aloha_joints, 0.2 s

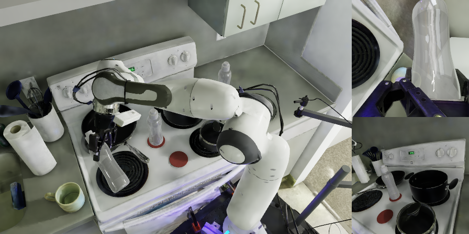R joints 13 2 11 -104 35 95 -15, 427 352 275, -38 47 -80, -39 70 60, 65. Camera -173 477 1147, 51 -39 -76, -61 -79 0
[0.225, 0.040, 0.190, -1.809, 0.619, 1.651, -0.262, 0.73]

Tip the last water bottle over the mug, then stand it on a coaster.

[0.241, 0.195, 0.219, -1.710, 0.726, 1.531, -0.228, 0.29]
